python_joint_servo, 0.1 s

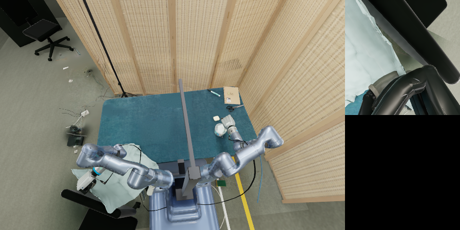R joints 28 -45 5 -125 -47 62 -67, 354 -401 195, -1 0 -100, 97 23 0, 93, tips -42 78 131, -47 159 132, -52 85 92, -53 85 63, -65 89 49. L joints -36 -41 -15 -122 -75 105 37, -10 568 271, -19 22 -96, -38 88 27, 10, tips 7 92 111, 28 109 141, 33 71 96, 41 79 75, 56 80 64. Camera -157 47 1321, 50 -2 -86, -9 -100 -3
right.servo_j([0.486, -0.790, 0.094, -2.181, -0.821, 1.090, -1.173])
right.gripper.move(0.093)
right.move_thumb(-0.042, 0.078, 0.131)
right.move_index(-0.047, 0.159, 0.132)
right.move_middle(-0.052, 0.085, 0.092)
right.move_ring(-0.053, 0.085, 0.063)
right.move_little(-0.065, 0.089, 0.049)
left.servo_j([-0.624, -0.724, -0.253, -2.129, -1.306, 1.833, 0.641])
left.gripper.move(0.010)
left.move_thumb(0.007, 0.092, 0.111)
left.move_index(0.028, 0.109, 0.141)
left.move_middle(0.033, 0.071, 0.096)
left.move_ring(0.041, 0.079, 0.075)
left.move_little(0.056, 0.080, 0.064)

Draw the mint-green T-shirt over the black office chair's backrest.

right.gripper.move(0.098)
right.move_thumb(-0.042, 0.079, 0.131)
right.move_index(-0.047, 0.159, 0.133)
left.servo_j([-0.525, -0.635, -0.220, -2.168, -1.248, 1.749, 0.661])
left.gripper.move(0.000)
